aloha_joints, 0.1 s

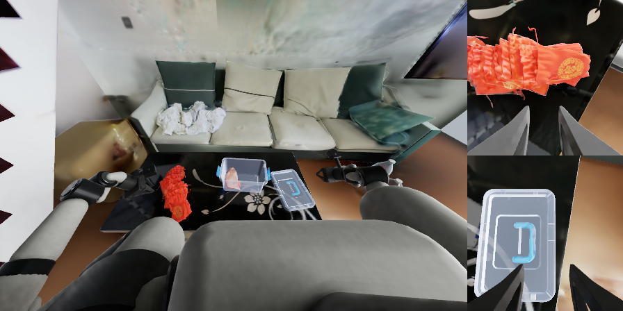R joints 22 42 30 -124 20 60 -32, 467 -401 227, 60 11 -79, 17 -99 -1, 40. L joints 47 66 55 -122 8 15 -76, 371 427 252, 27 -31 -91, -89 -45 -11, 26. Torso joints 492. Base. Camera 64 58 774, 70 0 -71, -1 -100 0
[0.819, 1.151, 0.968, -2.122, 0.134, 0.257, -1.324, 0.29, 0.391, 0.731, 0.516, -2.173, 0.356, 1.055, -0.550, 0.45, 0.492, 0.000, 0.000, 0.000]

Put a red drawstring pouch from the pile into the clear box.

[0.815, 1.145, 0.966, -2.122, 0.129, 0.256, -1.324, 0.29, 0.391, 0.731, 0.516, -2.173, 0.353, 1.054, -0.550, 0.44, 0.480, 0.000, 0.000, 0.000]
